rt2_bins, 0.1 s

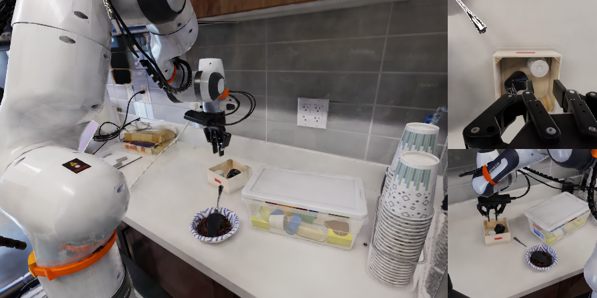R 574 240 148, 0 1 -100, 11 99 1, 32. Camera -51 -382 540, 67 63 -40, 66 -75 -7

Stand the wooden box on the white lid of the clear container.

0 133 133 125 128 128 128 162
